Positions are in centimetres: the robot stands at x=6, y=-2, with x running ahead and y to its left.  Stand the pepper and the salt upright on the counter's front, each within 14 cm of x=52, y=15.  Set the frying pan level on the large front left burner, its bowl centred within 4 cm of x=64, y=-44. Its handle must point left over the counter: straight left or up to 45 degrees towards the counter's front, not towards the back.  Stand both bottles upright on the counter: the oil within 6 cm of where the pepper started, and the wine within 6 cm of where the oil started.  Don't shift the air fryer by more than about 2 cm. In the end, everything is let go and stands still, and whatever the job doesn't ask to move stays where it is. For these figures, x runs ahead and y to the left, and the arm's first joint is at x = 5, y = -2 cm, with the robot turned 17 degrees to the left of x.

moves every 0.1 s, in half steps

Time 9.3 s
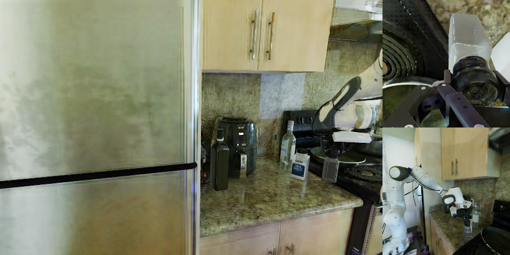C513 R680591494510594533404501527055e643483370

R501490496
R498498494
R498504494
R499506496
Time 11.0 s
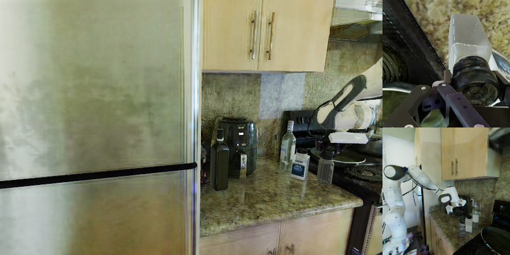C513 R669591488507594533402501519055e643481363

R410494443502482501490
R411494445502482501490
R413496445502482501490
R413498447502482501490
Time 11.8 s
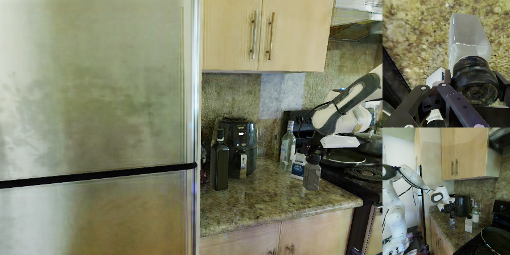C513 R641591472500594533400500499055e644479345

R416496448502482501490
R416496448502482501490
R416496448502482501490
R416496450502482501490
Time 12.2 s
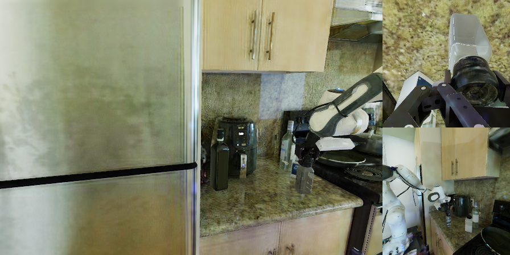C513 R628591465496594533401500489055e645480338

R419498451502484499490
R426498455502486499490
R441500463502488499490
R459512475501492502490
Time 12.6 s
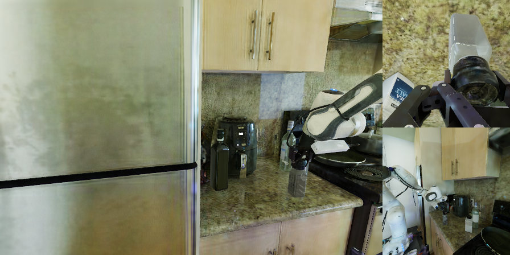C513 R618591458494594533402500481055e645480334

R475522485
R483528493
R486528496501498502490
R488528502
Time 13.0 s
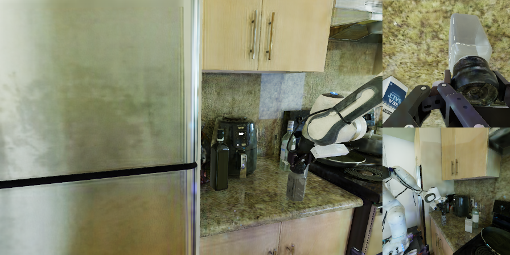C513 R616594456493594533402500479055e646481333

R492526507
R495526510
R495526510
R495528512
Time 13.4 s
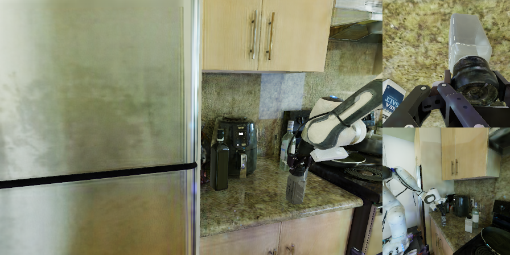C513 R615597455492594534402500478055e645480335

R497524511
R497518511
R497512511
R497508509
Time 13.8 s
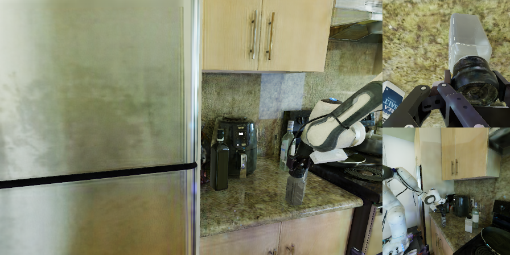C513 R615598455492594534402500478055e645480337

R497508509
R498508509500502500529
R498508507500502500529
R499508504498502499529
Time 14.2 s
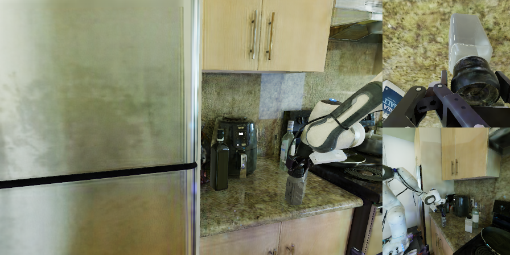C513 R615599456492594534402500478062e644480337

R499504504498502499521
R499498504500500500512
R500492506
R501492504
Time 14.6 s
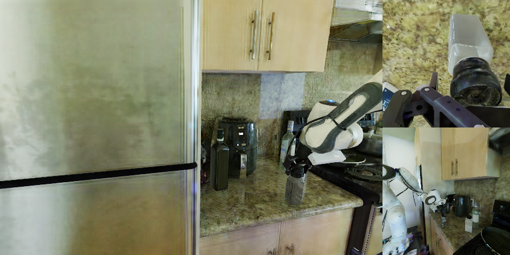C513 R614600457493594534402500479084e644480339

R502494499
R501496498
R503498497
R503498497
R503498497
R503498497
R503498497
R503498497
R503498497
R503500495
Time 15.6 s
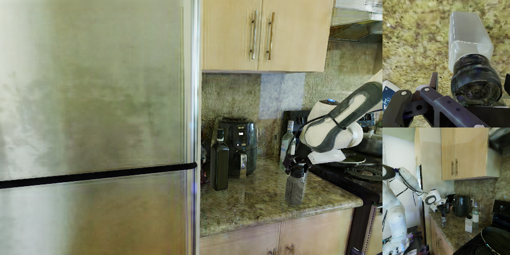C513 R614599457492594534402500479084e644480339

R501502496
R501502496
R500502494
R501502496
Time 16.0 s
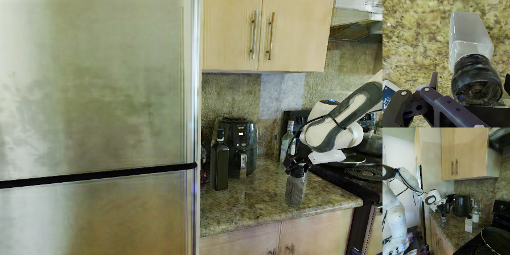C513 R614599457492594534402500478084e644480339

R501502496
hold
hold
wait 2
R503468489
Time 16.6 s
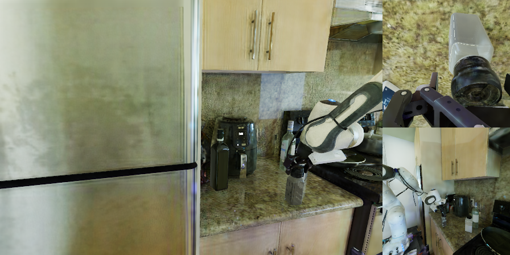C513 R615599456492594534402500478084e644480337

R506436477
R521408479499496498460
R535390485501492496460
R556406506500486492460
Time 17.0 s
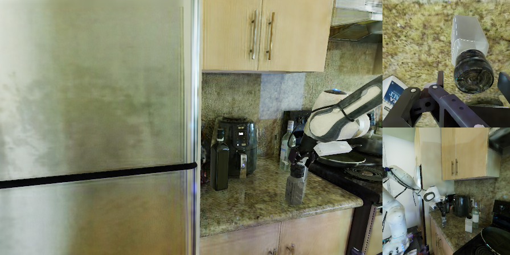C513 R617589453493594532403501476065e647482328

R570430525497480490464
R582460542497478489474
R587478555495476485484
R589490561495474483494
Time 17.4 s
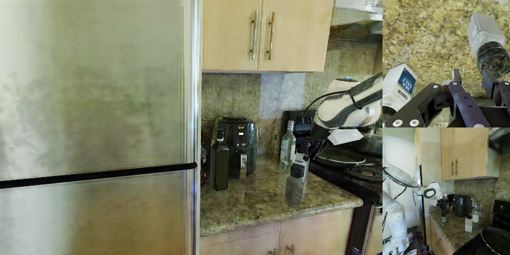C513 R626581455493595532406504467034e650484323

R590496565494474481500
R593502568494474479500
R594506570496474478500
R596512569496472478500
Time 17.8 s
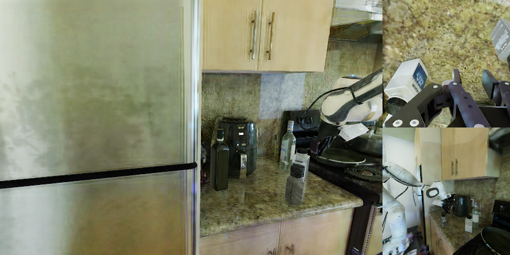C513 R638580461495595530412510454034e650482329

R595516568496472478500
R595518566498472478500
R593520566498472478500
R591522569500472479500
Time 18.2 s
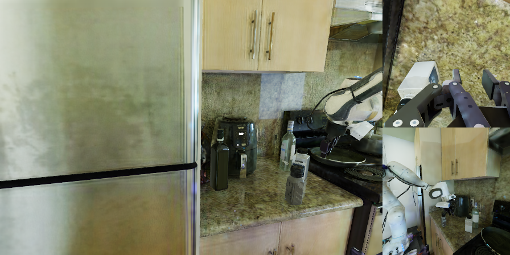C513 R653582468499596528421516441034e650481337

R590524571502472479500
R591526573504472478500
R591528573504472478500
R591528573506472479500
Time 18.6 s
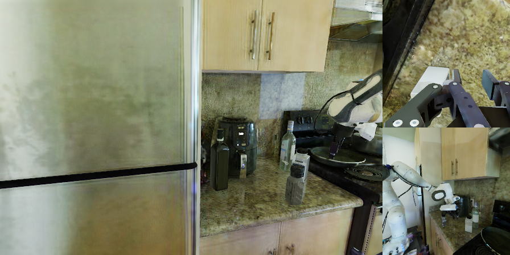C513 R664584472502596529430522432034e650480344

R589528574506472479500
R591526573506474479500
R591524573506474479500
R593522574506472479500
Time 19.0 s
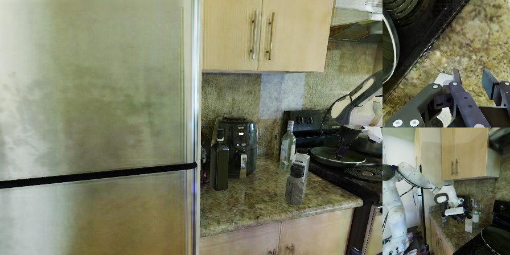C513 R677588479504595532444529422034e649480354

R594520576508472479500
R598520575510472478500
R598518575510472476500
R599518575509472474500
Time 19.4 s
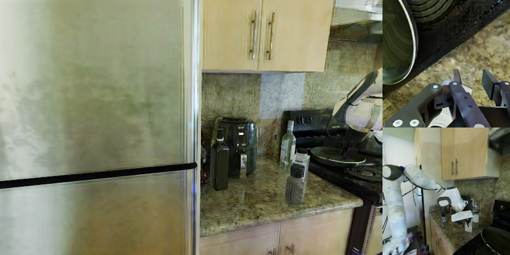C513 R687590485503593537455534417034e647481363

R601516574509472474500
R583512561506482477500
R579512556504484480500
R570510552505484482500
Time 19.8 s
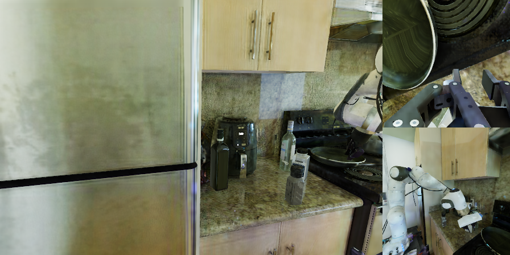C513 R699592491504591541469541414034e644484373

R565510551506484484500
R554508542504488484500
R549508540502490487500
R541506538503490489500
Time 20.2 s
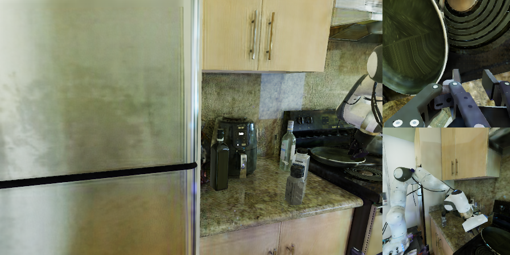C513 R705593494505590544477544413034e644486379

R538506537501490489500
R537506533502492491500
R534506531502494491500
R532506530500494494500
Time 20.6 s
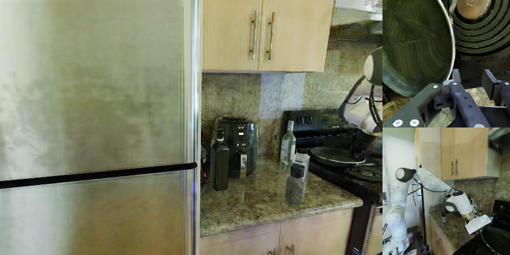C513 R708593496506589546481546413034e644487381

R529508529500494494500
R528508529500494494500
R523506527500496494500
R518506524498498494500
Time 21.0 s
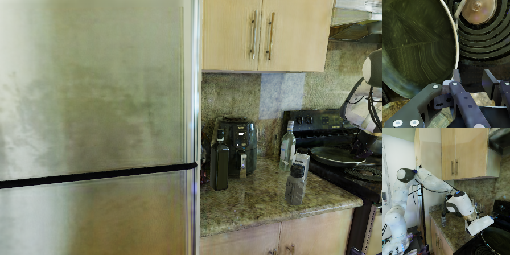C513 R711594497505588547484547413034e645488383

R513506521
R512504519
R511504517
R511504517
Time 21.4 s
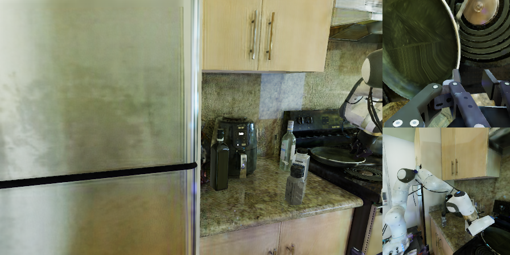C513 R711594498506588547484547413034e645488384

R511506516
R510506512
R506504507
R502500501
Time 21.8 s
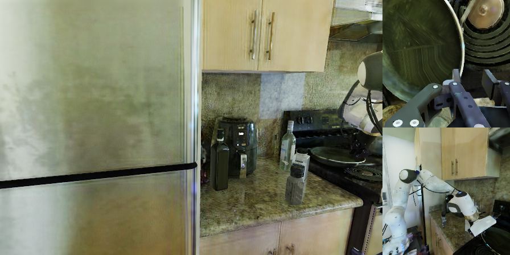C513 R712595500507588546486547413034e644490386

R501498498
R499496496
R499496496
R497496497
